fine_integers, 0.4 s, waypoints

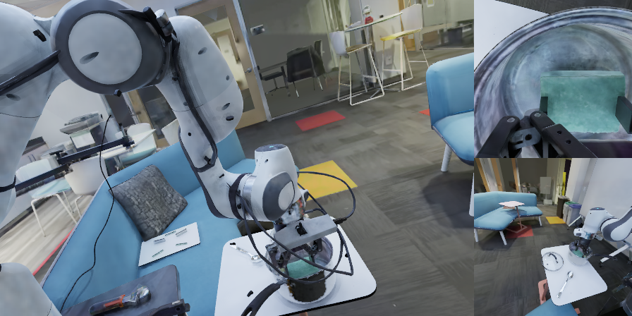R 504 157 51, -4 0 -100, -100 4 4, 69. Camera 342 -434 609, 15 93 -33, 92 -25 -29
50422,15725,5133,21625,-22444,-390,6936

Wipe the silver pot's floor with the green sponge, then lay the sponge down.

51314,15923,1585,21714,-22726,-12,2922
